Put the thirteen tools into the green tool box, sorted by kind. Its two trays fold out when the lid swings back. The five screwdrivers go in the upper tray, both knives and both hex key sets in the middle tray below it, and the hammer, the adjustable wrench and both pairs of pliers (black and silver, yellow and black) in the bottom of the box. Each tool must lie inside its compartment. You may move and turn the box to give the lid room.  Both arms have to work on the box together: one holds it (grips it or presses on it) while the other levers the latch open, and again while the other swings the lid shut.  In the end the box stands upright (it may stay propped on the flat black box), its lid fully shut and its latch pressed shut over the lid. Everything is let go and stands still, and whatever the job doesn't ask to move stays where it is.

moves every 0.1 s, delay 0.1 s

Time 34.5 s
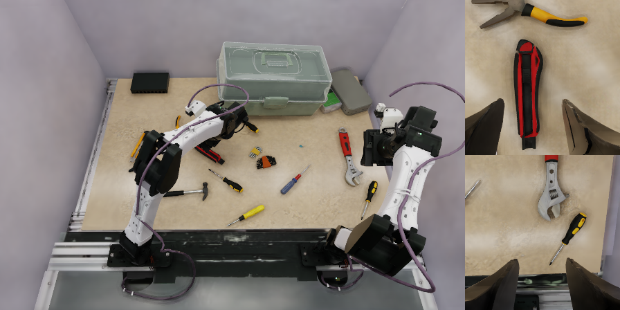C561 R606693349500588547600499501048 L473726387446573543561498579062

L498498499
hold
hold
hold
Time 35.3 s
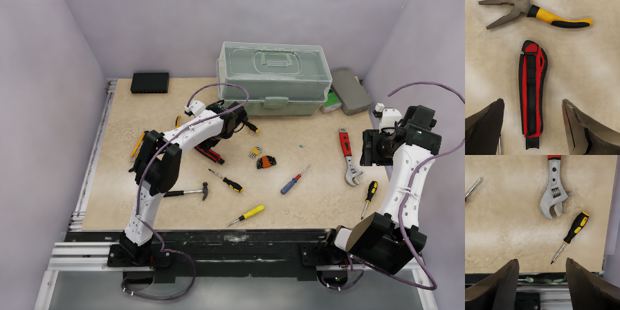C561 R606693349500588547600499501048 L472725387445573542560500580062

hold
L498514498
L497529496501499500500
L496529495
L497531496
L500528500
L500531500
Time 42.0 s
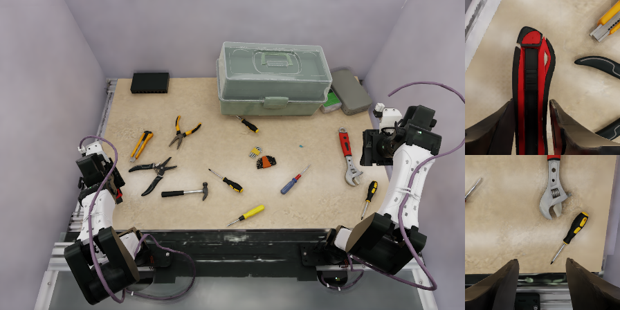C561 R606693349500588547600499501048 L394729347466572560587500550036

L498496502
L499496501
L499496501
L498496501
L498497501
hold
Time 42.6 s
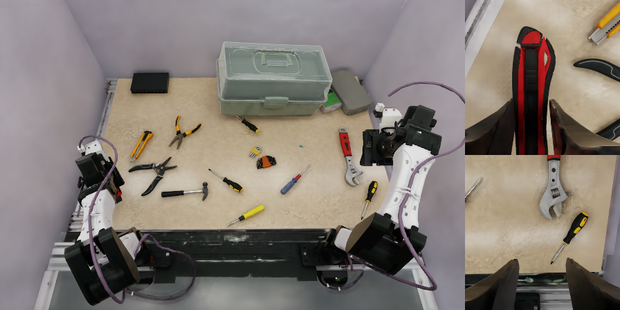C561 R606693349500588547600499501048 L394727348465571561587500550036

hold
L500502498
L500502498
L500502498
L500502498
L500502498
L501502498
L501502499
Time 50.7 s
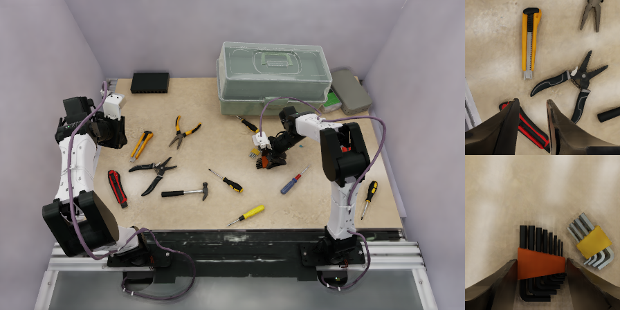C561 R530742373432571480472499596049 L408700372516577562597500475030

R504485498501501497490
R504465498501503497490
R503461495501511497490
R502456495502519498490
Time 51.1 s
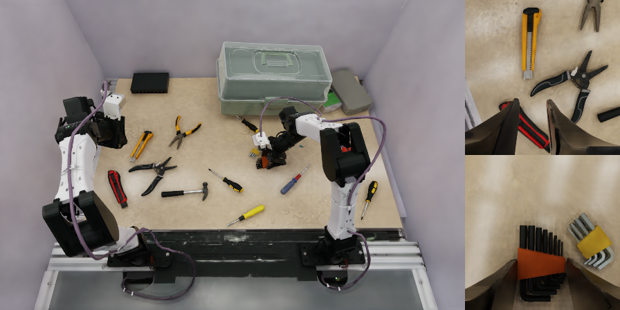C561 R530741372433571481473501596049 L408700372516577562597500475030

R500458494503526500490
R497464497503529500490
R496471501503531501490
R495474503504532501490
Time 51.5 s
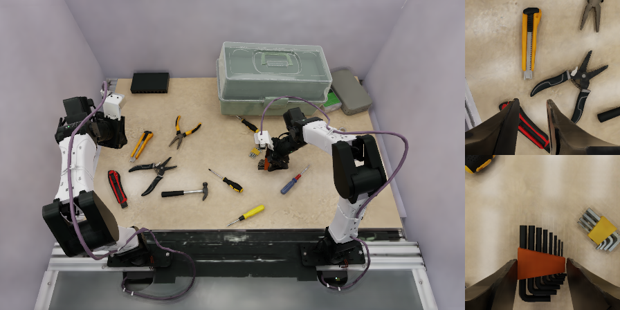C561 R531733366431573495495503600049 L408700372516577562597500475030

R495476503505533501490
R494475504506534501490
R493474505507534502490
R493475505507535503490
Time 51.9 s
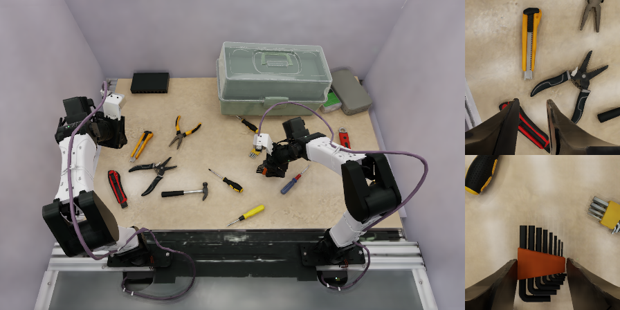C561 R530731360434574512522504598049 L408700372516577562597500475030

R493477504507536503490
R493479503507536503490
R493480503507537503490
R494480503508538504490
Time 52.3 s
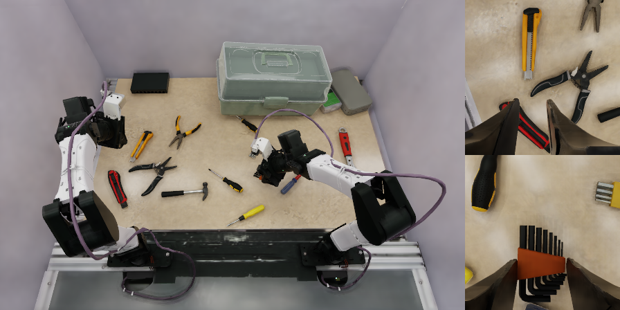C561 R528731354442576528547503588049 L408700372516577562597500475030

R495481504508537504490
R495481506509534505490
R496481509509531505490
R498480514509524505490
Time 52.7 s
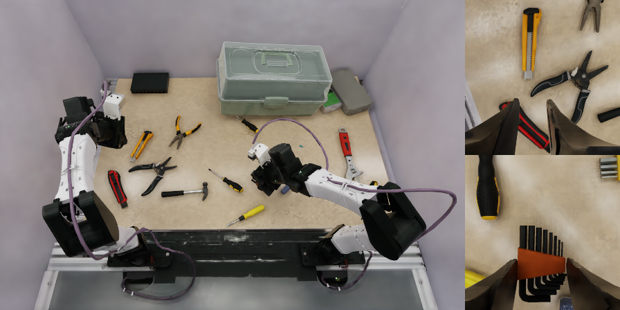C561 R526732348452578542567501574049 L408700372516577562597500475030

R498480514509521506490
R497479514509519506490
R496480511509518506490
R494480509509518505490
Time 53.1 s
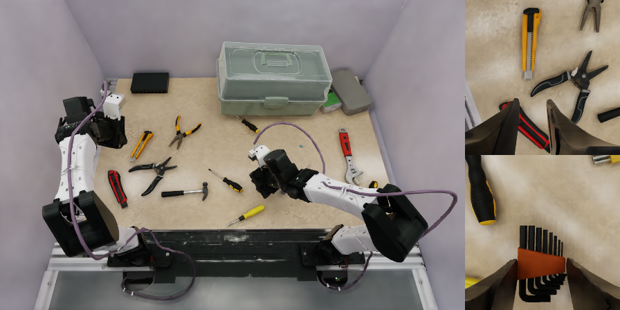C561 R526732347459578548576501565049 L408700372516577562597500475030

R495481508509518505490
R496481510509516505490
R499482513508513505490
R500481514508510505490
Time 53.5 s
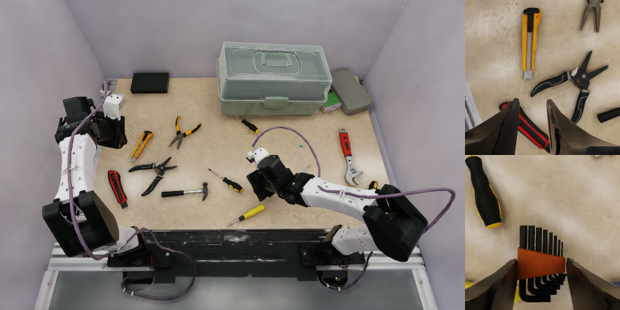C561 R525732345463577552581500558049 L408700372516577562597500475030

R500481514508508505490
R499481513508507505490
R498481513508506505490
R498483513507505504490
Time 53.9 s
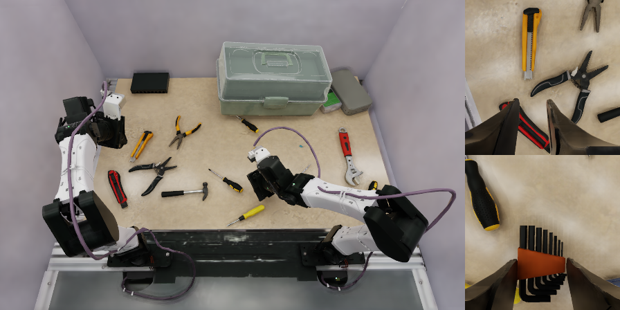C561 R525731346464576555584500555049 L408700372516577562597500475030

R497487510506503503490
R497493507504502502490
R496495504
R497496503
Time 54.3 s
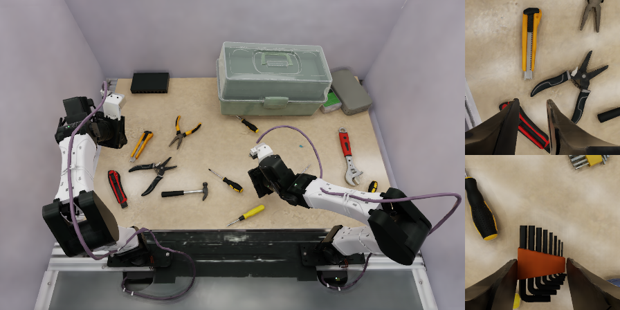C561 R525728348465572560586499552049 L408700372516577562597500475030

R498498502
R498498501
R498499500
R498499499
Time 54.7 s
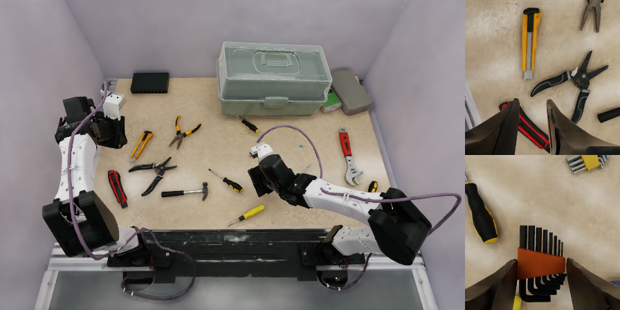C561 R525728349464572560586500551049 L408700372516577562597500475030

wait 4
R499514501
R499529501
R499540501
R502547496497499498490
R503541495498499498490
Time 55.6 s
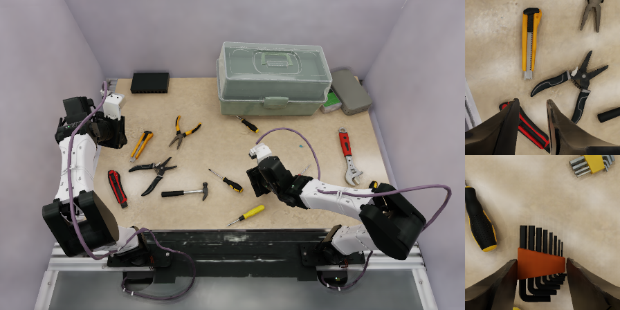C561 R524736349465572560586499551049 L408700372516577562597500475030

R500523498500499500515
R500513499500499501515
R502509498499499500514
R504510495
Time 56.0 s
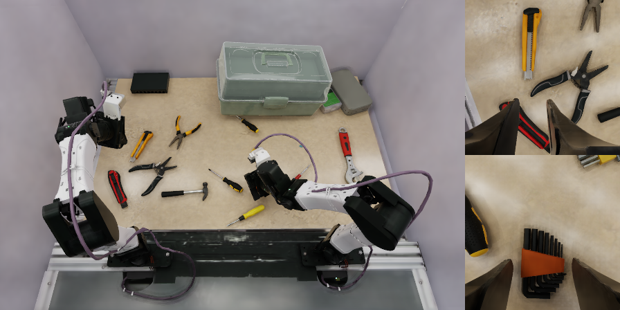C561 R523738351463569562586501551063 L408700372516577562597500475030

R506493491497499497500
R506475490497499497500
R507464495497504497500
R507461500497510498500
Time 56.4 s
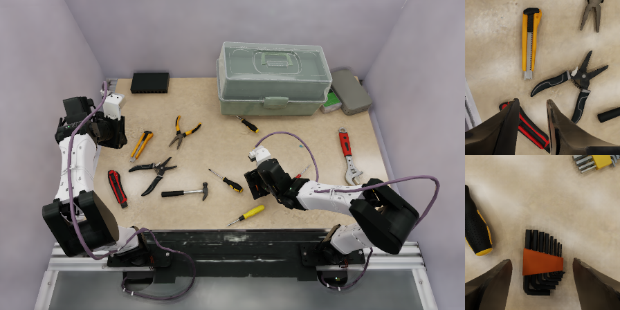C561 R522730351461567563586502551063 L408700372516577562597500475030

R511481503494518495500
R516502503491523493500
R518513507490527492500
R517517512491529493500
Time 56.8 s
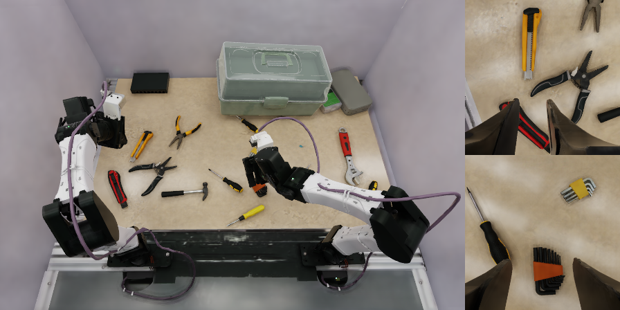C561 R520719356470566569593505536063 L408700372516577562597500475030

R516517516492531493500
R515515519494531494500
R515515521494531494500
R516517521495531494500
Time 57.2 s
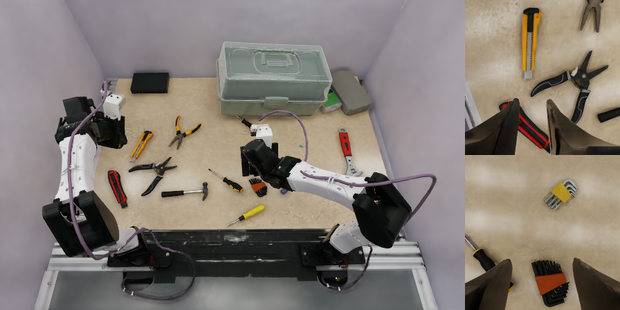C561 R519719363488569572599506511063 L408700372516577562597500475030

R517519522494531494500
R520520523495532494500
R522520524494533494500
R523520522495532493500
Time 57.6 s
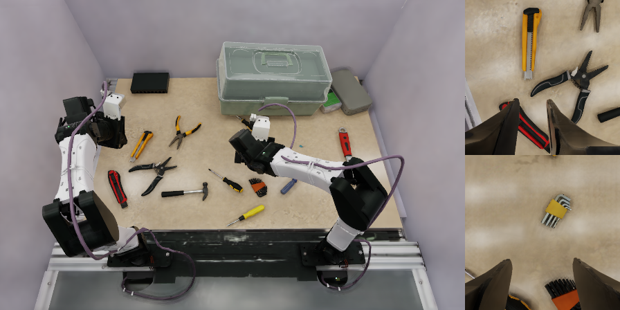C561 R517721372506570571598508484063 L408700372516577562597500475030

R523519512495525492500
R524519509494523492500
R525518505494521491500
R523516508494520492500
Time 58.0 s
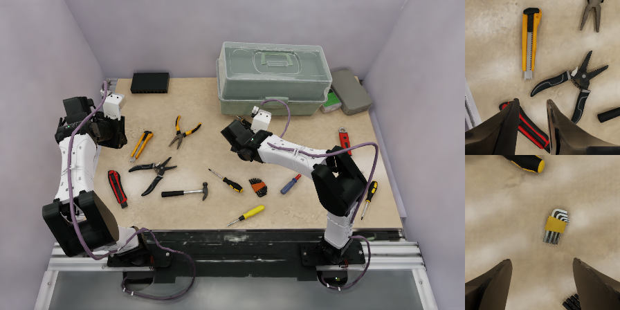C561 R517722379519571567593510464063 L408700372516577562597500475030

R523517504494516491500
R525517500494514490500
R524516499494513490500
R523515500494513490500
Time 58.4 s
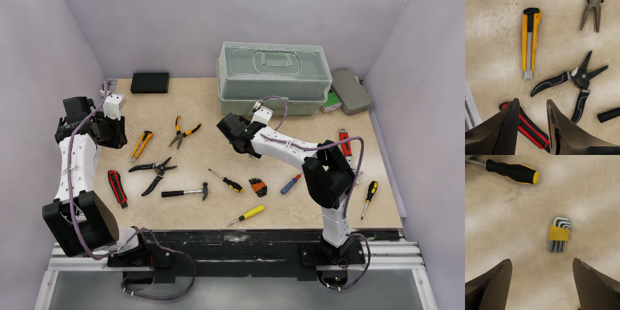C561 R517722383526572564587510453063 L408700372516577562597500475030

R523515501494513490500
R523516500494513490500
R524516499494512490500
R524515496494509490500
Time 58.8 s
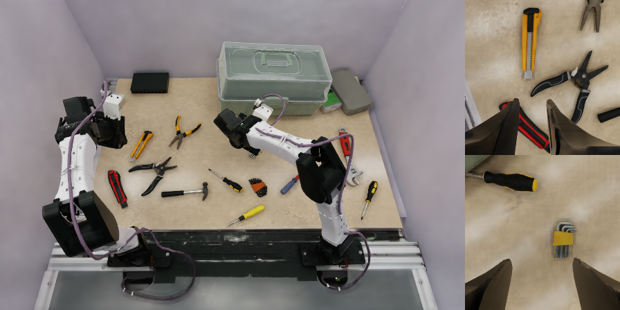C561 R517722386532573561582511444063 L408700372516577562597500475030

R524515493494507490500
R523514492494505489500
R522514492494504490500
R521514493494503490500
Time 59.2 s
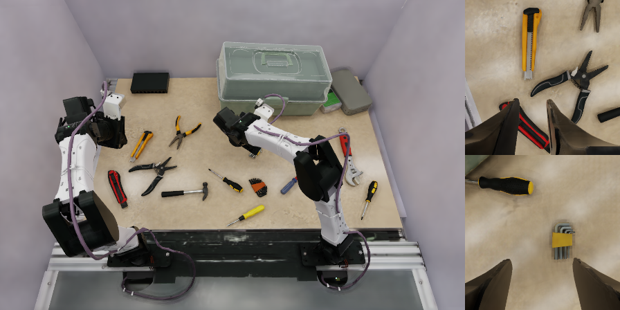C561 R517723386534573559580511441063 L408700372516577562597500475030

R521514493494502490500
R519513493495502490500
R514510494496501492500
R509505495497501495500
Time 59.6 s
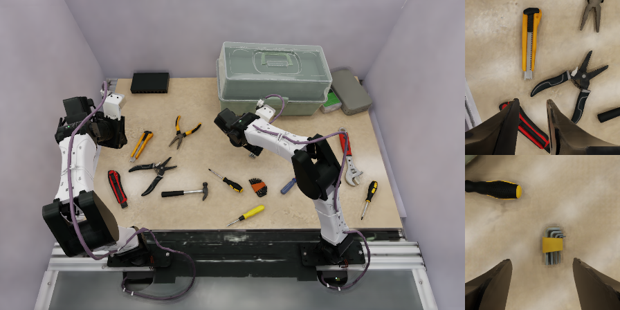C561 R521726385540572556580503439063 L408700372516577562597500475030

R504502496
R502500498
hold
hold
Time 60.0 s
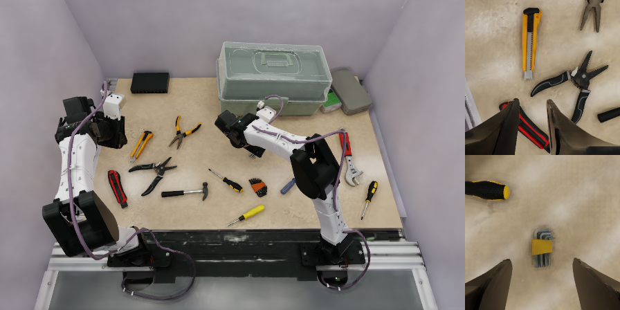C561 R523726384543572555579499439063 L408700372516577562597500475030

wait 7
R501514503500499501500
R503529505
R503537505500498501500
R501539504
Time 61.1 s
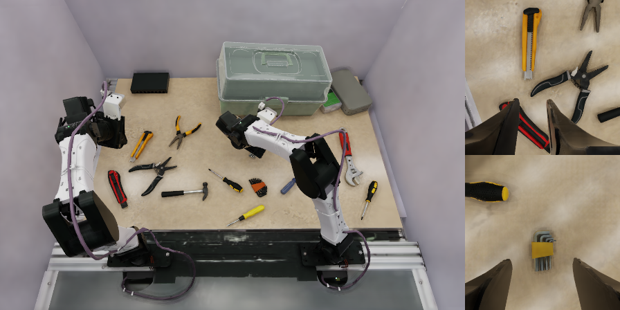C561 R525731385543572554579500438063 L408700372516577562597500475030

R496534503500497501500
R494530503501497501500
R494524502
R495521501
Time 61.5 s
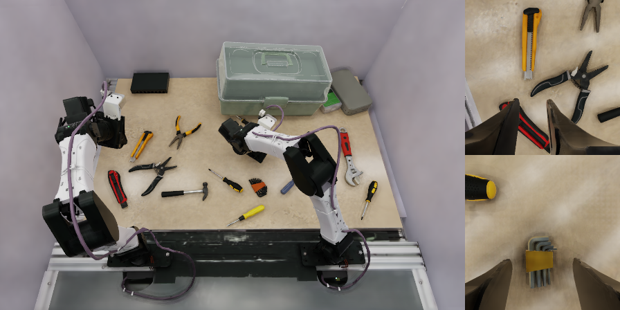C561 R525740386543572555579501438063 L408700372516577562597500475030

R496514500
R496508500
R497506499
R498506498
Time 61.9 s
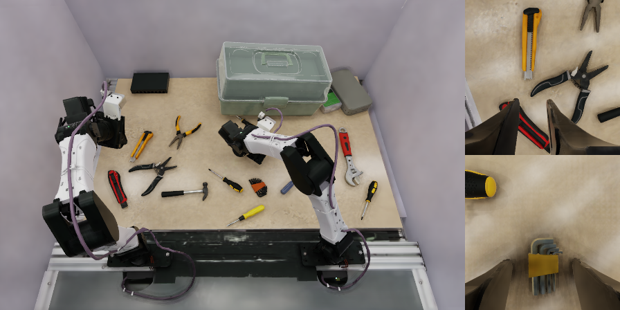C561 R524742386542571556579502439063 L408700372516577562597500475030

R498506497498498499460
R499506497498498499460
R499506496498498499460
R498506496498498500470
